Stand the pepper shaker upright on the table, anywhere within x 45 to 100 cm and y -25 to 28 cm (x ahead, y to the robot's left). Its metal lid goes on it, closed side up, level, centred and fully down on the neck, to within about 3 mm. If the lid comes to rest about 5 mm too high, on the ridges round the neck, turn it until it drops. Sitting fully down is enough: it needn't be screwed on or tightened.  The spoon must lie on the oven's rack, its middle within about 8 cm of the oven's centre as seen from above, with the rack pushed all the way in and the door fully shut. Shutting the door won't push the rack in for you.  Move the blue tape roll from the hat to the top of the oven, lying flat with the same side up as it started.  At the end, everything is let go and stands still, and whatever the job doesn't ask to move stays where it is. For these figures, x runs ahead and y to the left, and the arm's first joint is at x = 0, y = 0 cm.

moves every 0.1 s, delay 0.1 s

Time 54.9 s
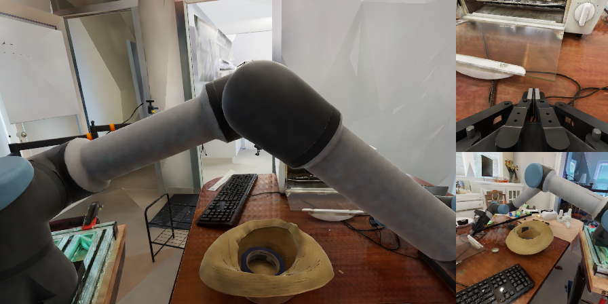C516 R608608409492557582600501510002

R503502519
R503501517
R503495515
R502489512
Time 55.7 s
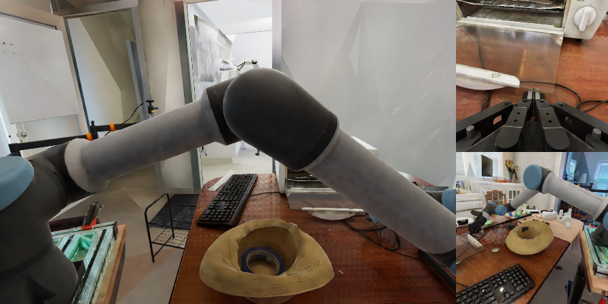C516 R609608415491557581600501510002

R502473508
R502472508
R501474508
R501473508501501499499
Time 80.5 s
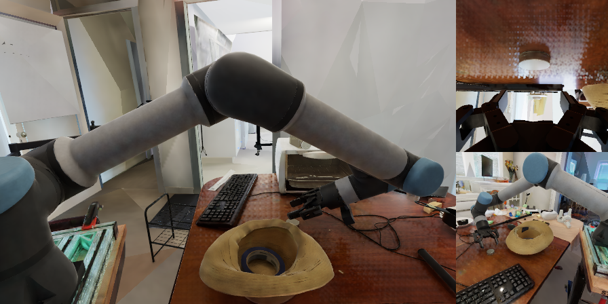C516 R544601418418549531465500406070

R522465524522493480500
R529450532530489472500
R533436539537485465500
R535423544541482459500
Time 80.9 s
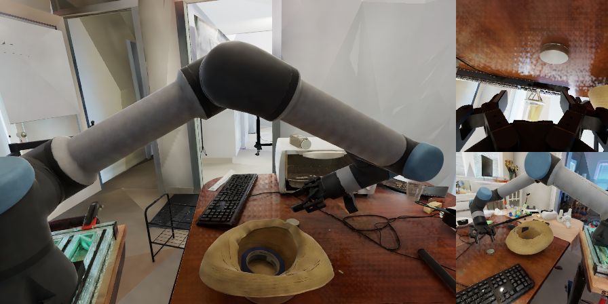C516 R549593423424555535472520406070

R535414546543479456500
R532408546543477454500
R528408544540477455500
R522412539536478458500
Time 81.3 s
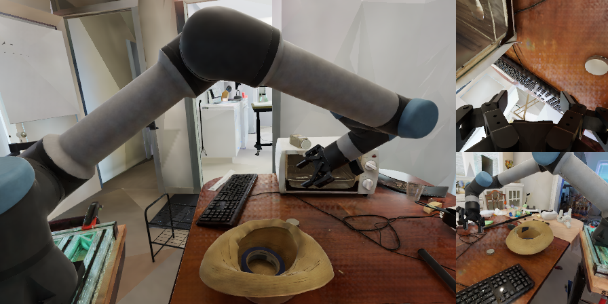C516 R558574433439565545500557418070

R517424533529481464500
R511441525522485473500
R507461516514490482500
R503477510508494489500
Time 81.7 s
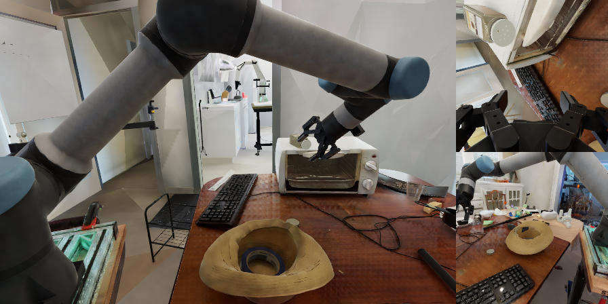C516 R562556441452569554532571437070

R501488505504497494500
R500495503502499497500
R500498502
hold
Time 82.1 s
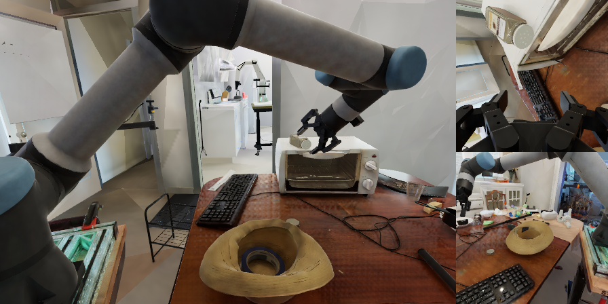C516 R563551443455570556539571442070

R502500503502499498500
R506501509506495492500
R512502518512490483500
R517503528519484472500
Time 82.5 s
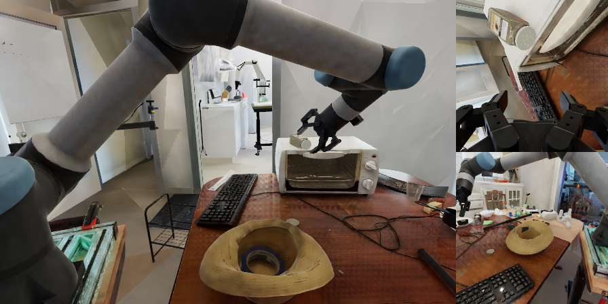C516 R563551444456570557542572444070

R521503537526478461500
R523500544531473452500
R522495548533470446500
R518490549533468442500
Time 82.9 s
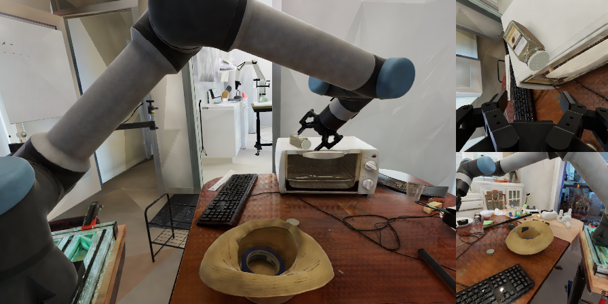C516 R568552452467569564570564467070

R513486547532469442500
R507483542528471445500
R502483535524475452500
R500486525518481464500
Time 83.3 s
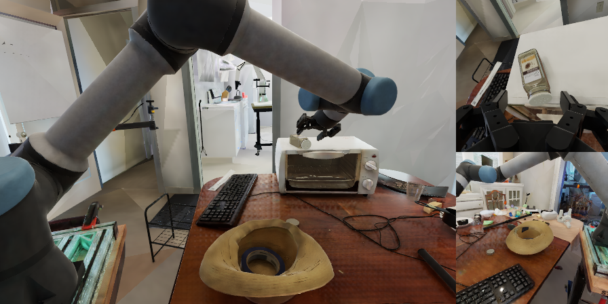C516 R572549463481563575596527502070

R499491516511488476500
R499495509506493486500
R499498504503496493500
R500499502501498497500
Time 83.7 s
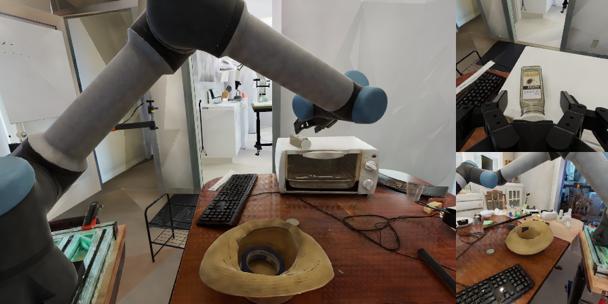C516 R572546468486558580599502516070

hold
hold
hold
hold
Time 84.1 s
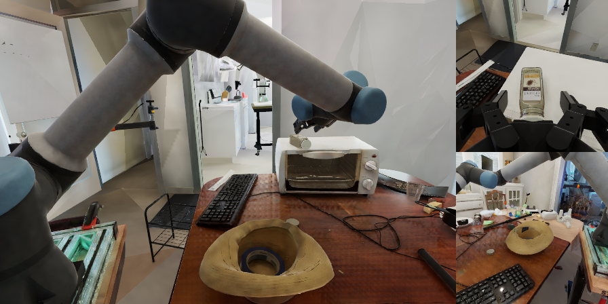C516 R572546468486557581598500518070

R499514508
R494539522500498501500
R491553530
R491548526
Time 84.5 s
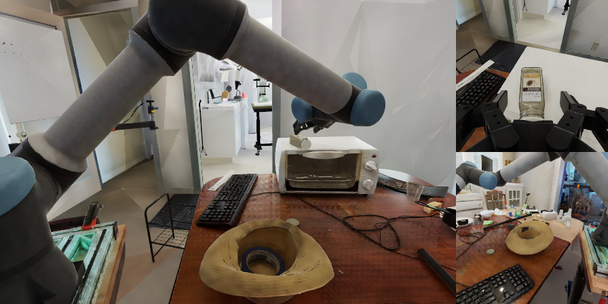C516 R572547470486557581598500518070

R493536519
R496522511
R498513505
R499508502
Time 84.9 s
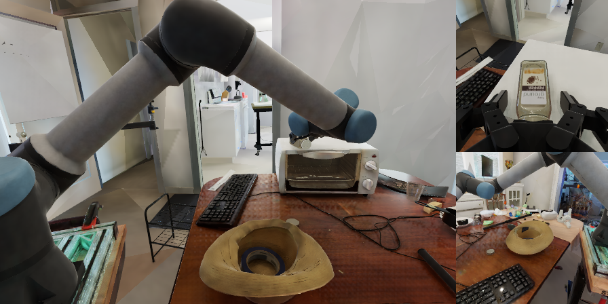C516 R569557476484557581598500519070

R500505500
R500502500
hold
hold
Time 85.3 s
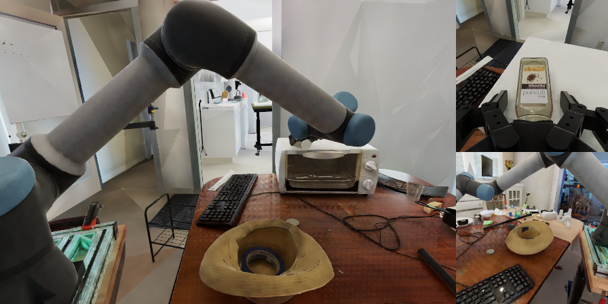C516 R569559476484557580598501519070

hold
R501498499
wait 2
R501498499
R501498499
hold
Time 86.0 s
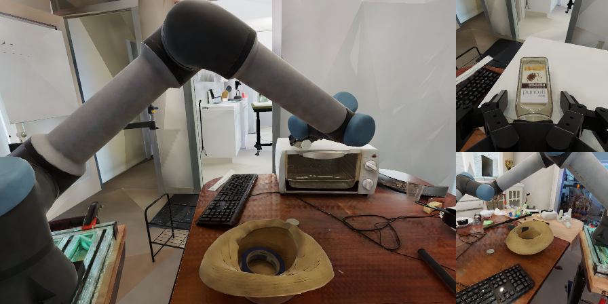C516 R569559476484557580598501519070

hold
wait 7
R499500501500500500460
R499500501500500500460
R499500501500500500460
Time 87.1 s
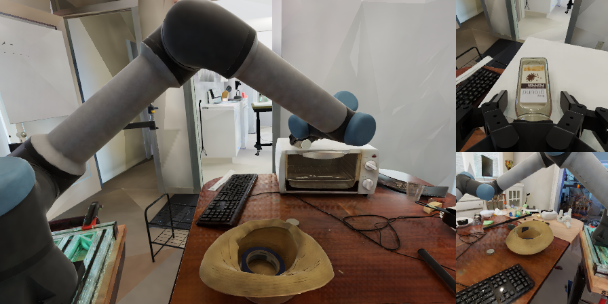C516 R569559476484557580598501519070

R499501500
R499501500500500500460
R499501500500500500460
R499501500500500500462
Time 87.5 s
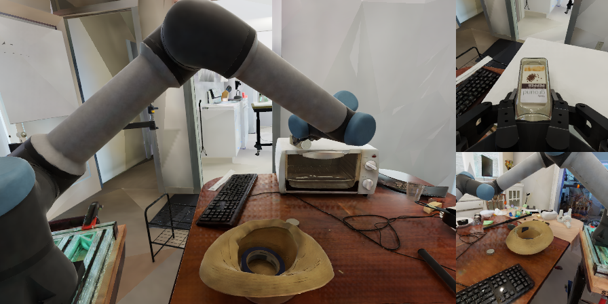C516 R570559476484557580598500519039

R499501500500500500462
R499501500500499500462
hold
hold
hold
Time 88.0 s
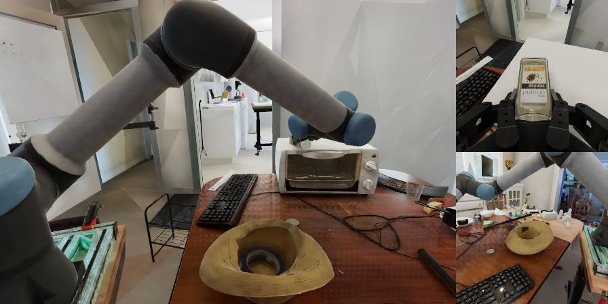C516 R569559476484557581598500520039

hold
hold
hold
hold
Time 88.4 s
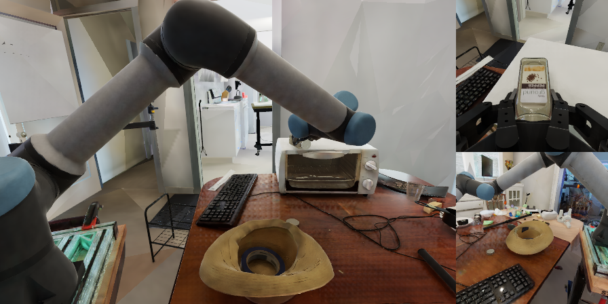C516 R569559476483557580598500520039

hold
R502496494498503503490
R505483476493508510490
R505466452487516521490
R501448427481523530490
R494436410477528536490
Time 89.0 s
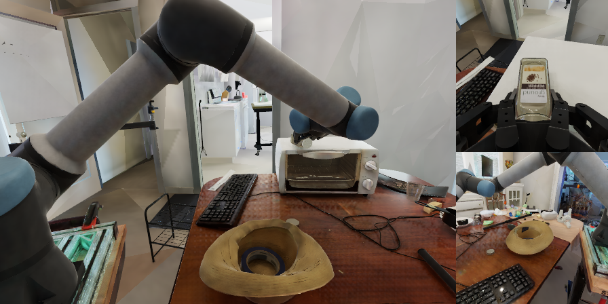C516 R570556471483560578599509514038

R486434406477529537490
R483444420480524531490
R485460443486517522490
R489475465492510513490
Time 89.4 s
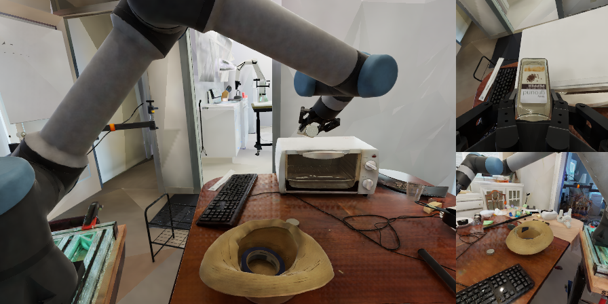C516 R568541451481568570592537489038

R494486481496506507490
R497492490498503503490
R498496495
R499497497
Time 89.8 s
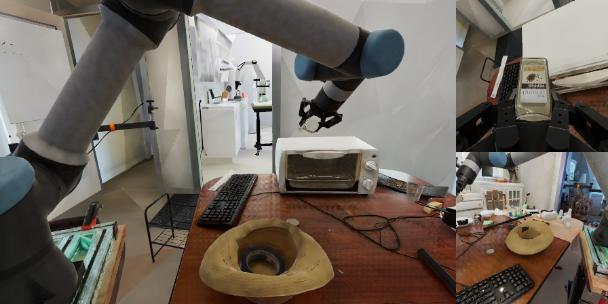C516 R566537445480570568588544481038

R499498498
hold
hold
hold
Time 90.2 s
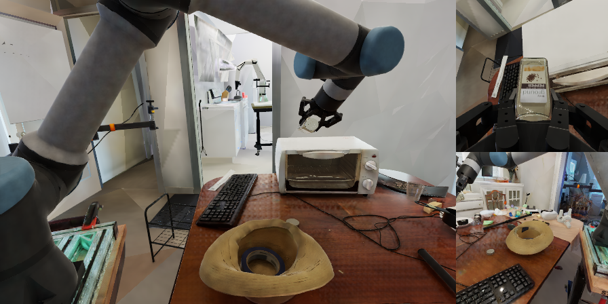C516 R566536444480571568587544480038

R501502500500501501490
R502507498498503503490
R503514496495506507490
R503523492492510512490
R504534488488514518490
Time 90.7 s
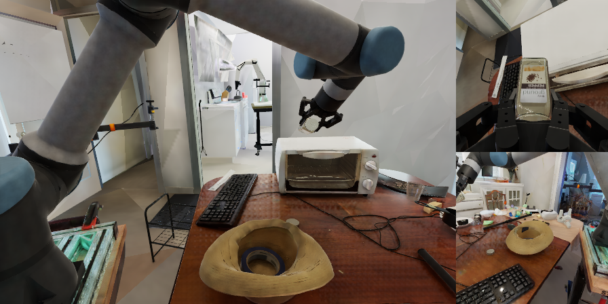C516 R566537444480571568586545478038

R505543484484518523490
R505551480481522527490
R504557476477526530490
R503562473475529532490
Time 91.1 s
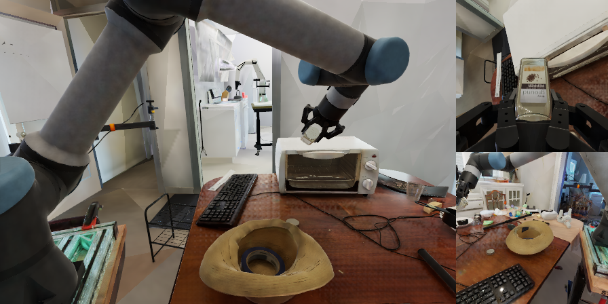C516 R567546440476575561572556460038

R501566470472531534490
R499568467470533534490
R497568465468534534490
R496568464466534533490
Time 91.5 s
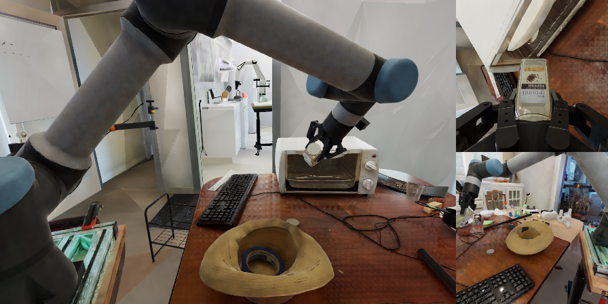C516 R567561433469580551542560432038

R494566463466534532490
R493563463465533530490
R491559464466531527490
R491555465467529525490
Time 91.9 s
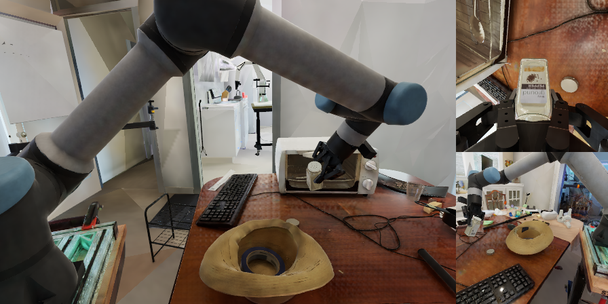C516 R566574425461583539509546412038

R490549468469527522490
R491544471472524519490
R492537475476520515490
R493530480480516512490
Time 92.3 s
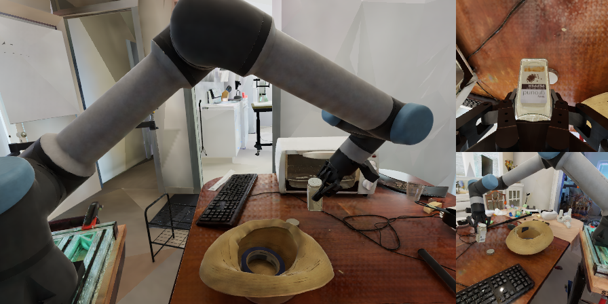C516 R563586417452583527480520404038

R495522485486511508490
R497516490491507506490
R498510495495504503490
R499507497497502502490
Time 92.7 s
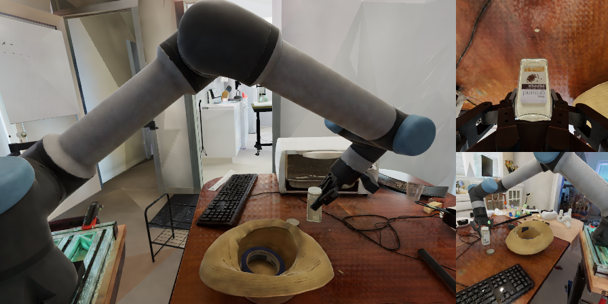C516 R562592412447582521467503406038

R500505499
R500505500
R500504500
R500503501
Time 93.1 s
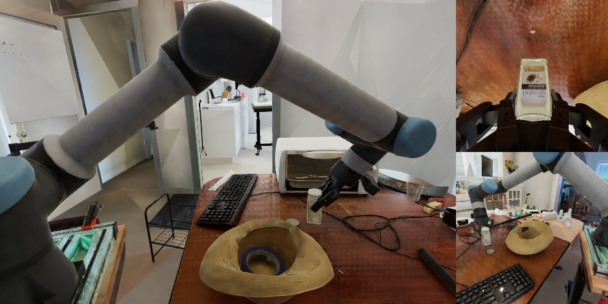C516 R562594411446582520465500406038

hold
hold
hold
hold
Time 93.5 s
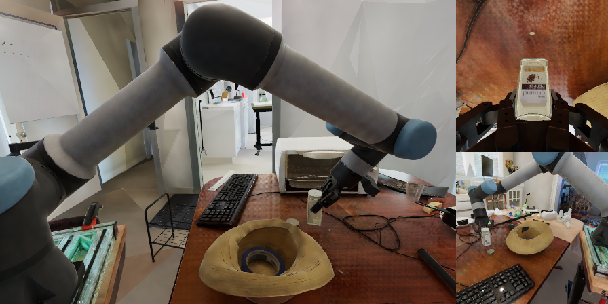C516 R562594411446582520465500406038

hold
R500501500
R500503500
R500505500
R500507500
R500508500
R499508500
R499507500
R499507500
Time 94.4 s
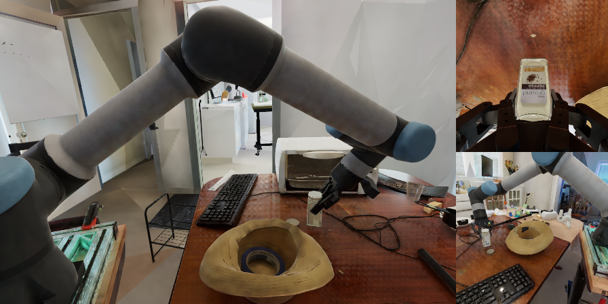C516 R562596412446582520465500406038

R499507499
R499506499
R498506499
R498506499
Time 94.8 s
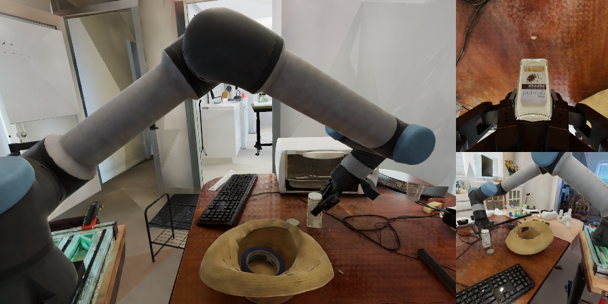C516 R562597412447582520465500406038

R498506499
R499506499
R499506499
R499506499
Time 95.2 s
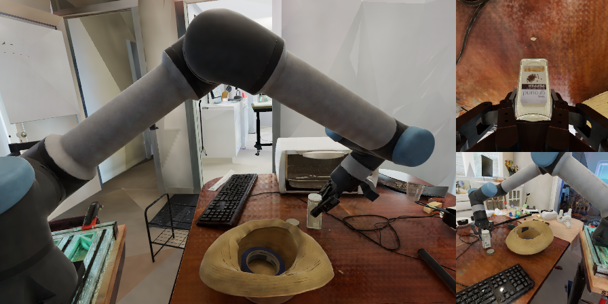C516 R562598412447582520465500406038

R499506499
R499506499
R499506499
R499505499
